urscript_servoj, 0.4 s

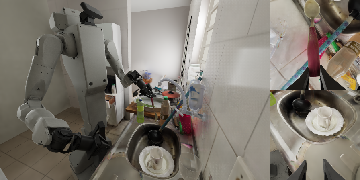R joints 1 -26 0 97 9 -20 76, 519 -216 167, 24 77 -60, 94 -33 -5, 26. L joints -3 30 -19 -129 -89 15 74, 503 202 282, 75 9 -65, -64 35 -69, 16. Torso joints -57. Base. Head 24 58. Camera 882 -435 601, -61 72 -34, 76 65 0
servoj([0.0096, -0.4545, 0.0059, 1.6954, 0.1582, -0.3531, 1.3325]) # right
rq_move(182) # right
servoj([-0.0611, 0.5210, -0.3314, -2.2573, -1.5555, 0.2549, 1.2832]) # left
rq_move(211) # left
set_torso([-0.057])
set_base([0.000, 0.000, 0.0000])
set_head([0.4177, 1.0189])

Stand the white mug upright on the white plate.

servoj([0.0866, -0.4963, -0.0763, 1.7536, 0.1476, -0.3306, 1.3198]) # right
rq_move(178) # right
servoj([0.1050, 0.4732, -0.4382, -2.1480, -1.6478, 0.2062, 1.4293]) # left
rq_move(255) # left
set_base([0.000, 0.000, -0.0024])
set_head([0.4174, 1.0215])
